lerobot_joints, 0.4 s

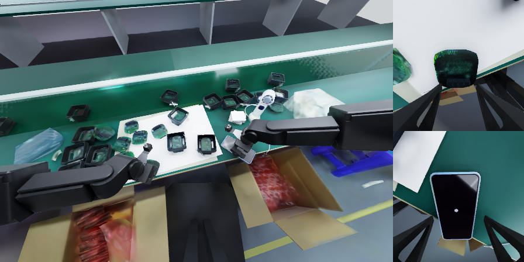R joints -61 44 109 -108 -66 -21 59, 424 -190 28, 1 1 -100, 79 -61 0, 99. L joints 26 -58 -85 130 58 60 -59, 296 248 39, 1 0 -100, -26 -97 0, 66. Torso joints 40. Base. Camera 220 28 551, 49 0 -87, 0 -100 0
{"right_j1.pos": -60.5, "right_j2.pos": 44.4, "right_j3.pos": 108.5, "right_j4.pos": -107.8, "right_j5.pos": -65.8, "right_j6.pos": -20.9, "right_j7.pos": 59.4, "right_grip.pos": 99, "left_j1.pos": 25.8, "left_j2.pos": -58.1, "left_j3.pos": -85.2, "left_j4.pos": 129.7, "left_j5.pos": 57.6, "left_j6.pos": 60.1, "left_j7.pos": -59.3, "left_grip.pos": 66, "t1.pos": 40.0, "forward.pos": 0.0, "left.pos": 0.0, "turn_left.pos": 0.0}

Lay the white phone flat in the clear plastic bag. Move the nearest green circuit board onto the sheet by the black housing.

{"right_j1.pos": -59.8, "right_j2.pos": 44.0, "right_j3.pos": 108.5, "right_j4.pos": -106.4, "right_j5.pos": -65.5, "right_j6.pos": -20.6, "right_j7.pos": 58.6, "right_grip.pos": 100, "left_j1.pos": 25.0, "left_j2.pos": -57.8, "left_j3.pos": -84.8, "left_j4.pos": 128.3, "left_j5.pos": 58.1, "left_j6.pos": 59.8, "left_j7.pos": -58.1, "left_grip.pos": 68, "t1.pos": 40.0, "forward.pos": -0.2, "left.pos": 0.0, "turn_left.pos": 0.0}
